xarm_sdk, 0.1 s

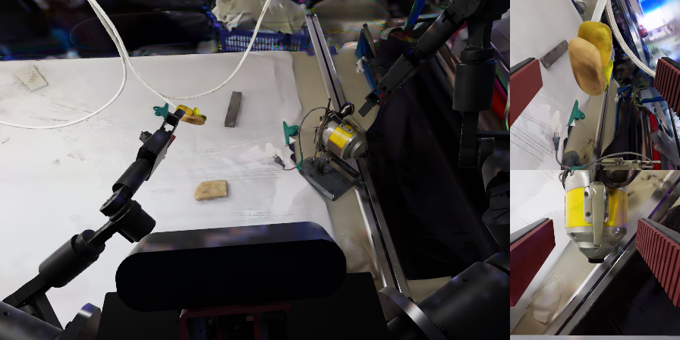R 587 -389 426, 27 20 -94, 59 -80 0, 64. L 601 173 390, 93 -24 -27, 13 -46 88, 85. Camera -126 -12 1054, 63 -4 -78, -7 -100 -1
right.set_servo_cartesian([587.0, -389.2, 425.8, -180.0, -19.8, 36.4])
right.set_gripper_position(632)
left.set_servo_cartesian([601.4, 172.9, 389.9, 107.0, -23.2, 68.7])
left.set_gripper_position(844)

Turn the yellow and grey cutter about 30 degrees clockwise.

right.set_servo_cartesian([590.9, -387.0, 409.7, -180.0, -19.8, 36.4])
right.set_gripper_position(344)
left.set_servo_cartesian([601.5, 172.9, 389.9, 106.9, -23.3, 68.7])
left.set_gripper_position(849)
